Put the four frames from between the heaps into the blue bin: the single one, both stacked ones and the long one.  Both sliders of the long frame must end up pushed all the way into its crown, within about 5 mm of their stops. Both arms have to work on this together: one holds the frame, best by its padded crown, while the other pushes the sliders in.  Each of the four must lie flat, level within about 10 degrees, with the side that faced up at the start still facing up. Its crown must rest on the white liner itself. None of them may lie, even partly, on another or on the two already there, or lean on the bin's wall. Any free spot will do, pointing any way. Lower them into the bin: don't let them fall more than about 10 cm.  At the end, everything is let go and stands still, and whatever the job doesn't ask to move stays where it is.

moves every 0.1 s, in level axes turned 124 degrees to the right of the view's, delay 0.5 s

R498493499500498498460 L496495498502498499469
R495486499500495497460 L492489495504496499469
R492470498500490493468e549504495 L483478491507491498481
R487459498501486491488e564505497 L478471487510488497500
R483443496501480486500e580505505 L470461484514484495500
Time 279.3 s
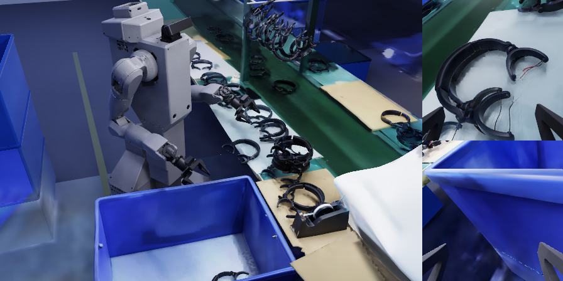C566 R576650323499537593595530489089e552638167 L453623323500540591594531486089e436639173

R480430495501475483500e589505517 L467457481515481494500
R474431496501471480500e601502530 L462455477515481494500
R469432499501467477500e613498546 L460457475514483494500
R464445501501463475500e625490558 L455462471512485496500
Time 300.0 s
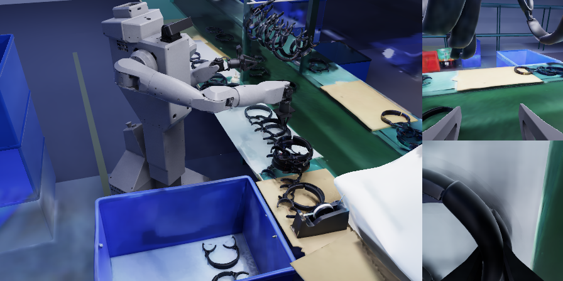C566 R433633358495600504418493557019e533569307 L390571287438493578578500562056e451636159

R502497500
hold
hold
R508500498
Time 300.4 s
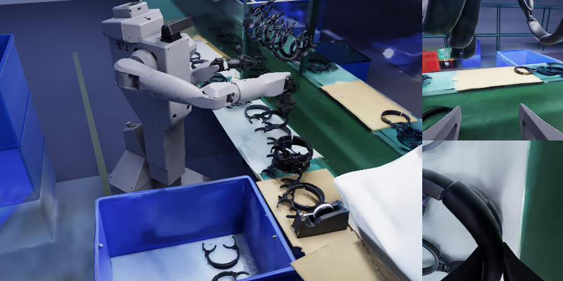C566 R432619358494600505418492556019e533565308 L390571287438493578578500562056e451636159

R516500498500502499490
R533500499501504497490
R546499500501506496490
R561499500501507495490
R569497501502508495490
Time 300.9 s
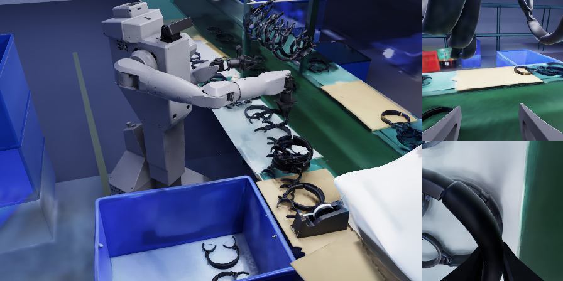C566 R433619357494600505418492556019e537563309 L390571287438493578578500562056e451636159

R575496501502509495490e568487510
R578497499501509495490e569484506
R581496498501509494490e570484503
R583496498502509494490e570485498
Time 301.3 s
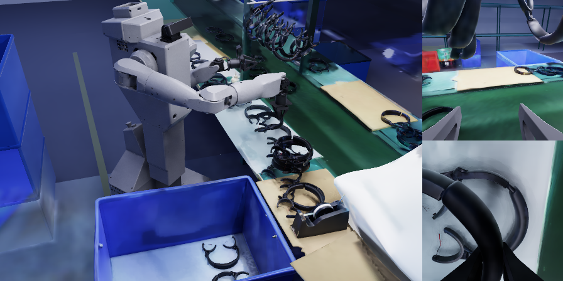C566 R448620355499600505421496562019e550563312 L390571287438493578578500562056e451636159

R583496497502510494490e569486494
R584496497502510494490e568486491
R584496498502510494490e567487487
R584496498502511494490e565487484
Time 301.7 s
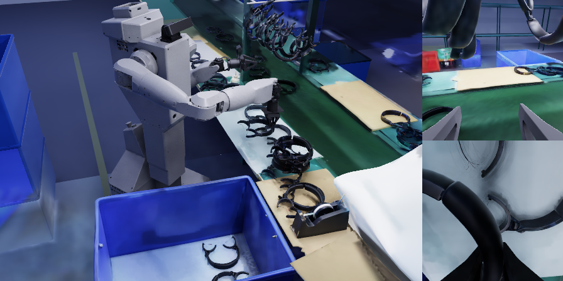C566 R473620354506600507428500569019e572560314 L390571287438493578578500562056e451636159

R583497502501512495490e562490481
R581498507501513496490e558493478
R579501514501516497490e553497477
R576502518501517498490
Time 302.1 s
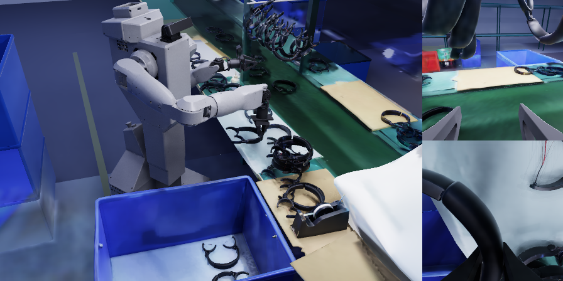C566 R500619352514599508436503577019e594556312 L390571287438493578578500562056e451636159

R571503521500517499490
R568503522500517500490
R567505523500518500490
R566505522500518500490
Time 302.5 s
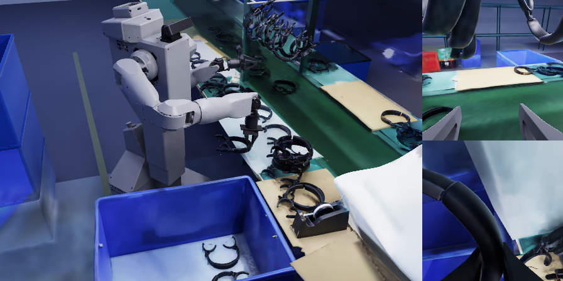C566 R529620354521598506449505586019e614553305 L390571287438493578578500562056e451636159

R567506523500518500490e524511480
R566505522500517501490e521512482
R567507521500517500490
R568510519499517500490
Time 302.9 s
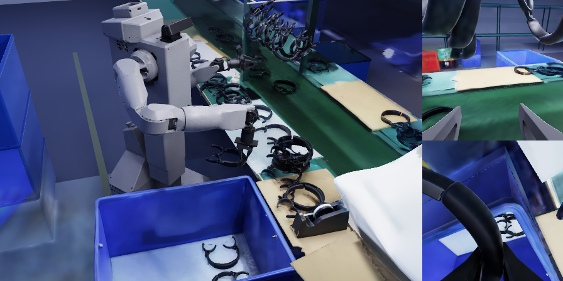C566 R556621363523597502470505595019e629554297 L390571287438493578578500562056e451636159

R566506521499517500490
R565506521500517500490
R563514514500518500490
R562521507500518501490
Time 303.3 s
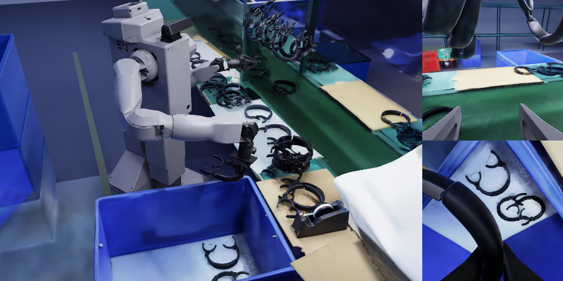C566 R581623372522597497494505600019e637556291 L390571287438493578578500562056e451636159

R555537492499517500490
R549548480499515500490
R539555470498513500490
R534557466498513500490
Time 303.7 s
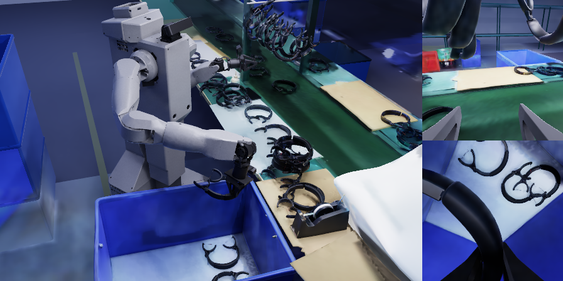C566 R607626380521597492517504598019e641559287 L390571287438493578578500562056e451636159

R533555467499512500490e513529474
R533554467499512501490e511529474
R535558466499513500490e510529474
R537562461498513500490
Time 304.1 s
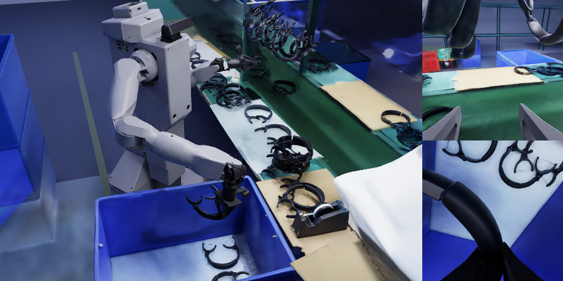C566 R626642376519598488538504593019e645565281 L390571287438493578578500562056e451636159

R534565462499512501490
R529564466499511502490
R521565473501509503490
R514567479503506505490
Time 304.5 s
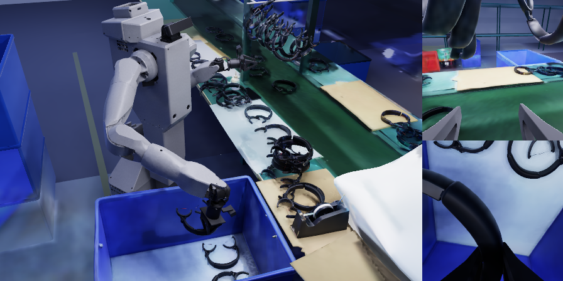C566 R637661366516598486551504586019e649575272 L390571287438493578578500562056e451636159

R504569485504504507490
R499572487504503508490
R496564489503502507490
R496556490503502505490
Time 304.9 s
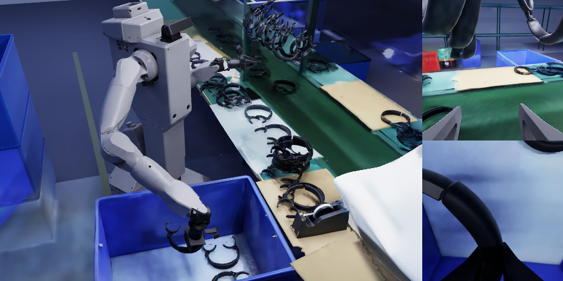C566 R649683355512598485563504577019e650584265 L390571287438493578578500562056e451636159

R497538494502502504490e477526500
R496524498502501503490e482519501
R496512498501501502525
R498505498500501501525
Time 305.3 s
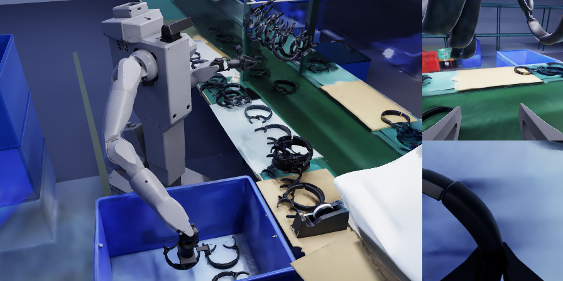C566 R653708351503600492567504574019e644597263 L390571287438493578578500562056e451636159

R500501500500500500522
R501500500500500500505
hold
hold
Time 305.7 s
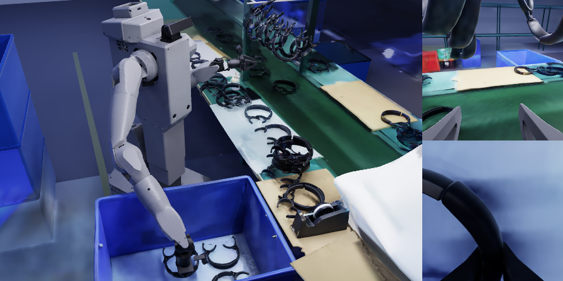C566 R651723349497600495568505573021e636606263 L390571287438493578578500562056e451636159

hold
hold
hold
hold
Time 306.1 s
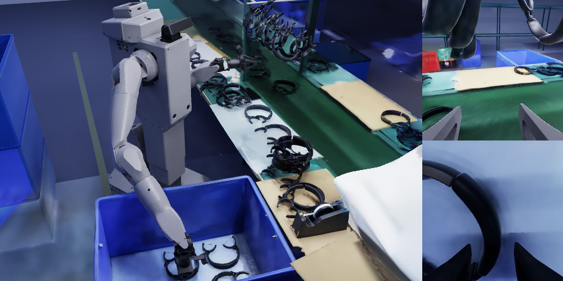C566 R652723348497600495568505573043e636606263 L390571287438493578578500562056e451636159

hold
R499492501
R499485501
R499469503502499499500
R501456503502499498500
R500442505503498498500
R499434507503498498500
R491432511503493499500
R484433516503488499500
